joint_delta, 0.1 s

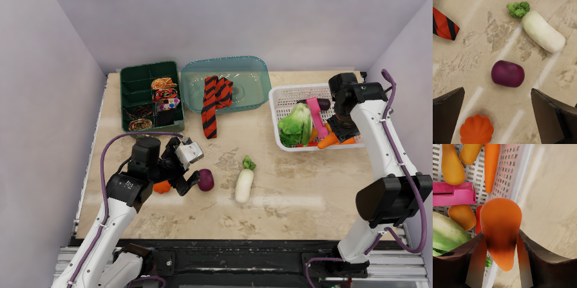R joints 4 115 112 -83 30 74, 389 -332 167, 7 -49 -87, -95 -31 10, 36. L joints -16 67 54 -33 31 29, 271 148 185, 42 -66 -63, -85 -53 0, 85. Camera 46 52 921, 38 2 -92, 1 -100 -2

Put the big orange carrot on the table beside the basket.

R549438424521503522464 L500500500500500500501
